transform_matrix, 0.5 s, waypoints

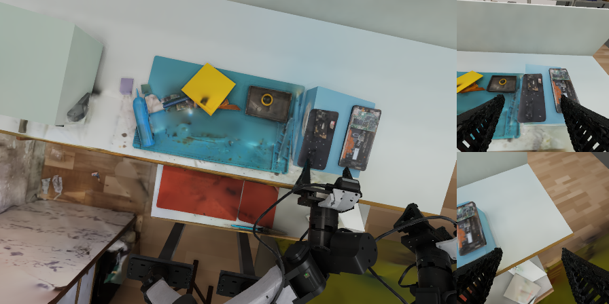R 393 -474 191, 58 -29 -77, -45 -89 -1, 93. L 467 -212 196, 87 -2 -49, -1 -100 4, 87. Camera 532 35 806, -12 -3 -99, 20 -98 1
right matrix: 0.682 -0.450 0.577 0.393 -0.348 -0.893 -0.286 -0.474 0.643 -0.006 -0.766 0.191; gripper: 0.093
left matrix: 0.488 -0.008 0.873 0.467 0.029 -0.999 -0.025 -0.212 0.872 0.037 -0.488 0.196; gripper: 0.087

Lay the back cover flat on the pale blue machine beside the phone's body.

done
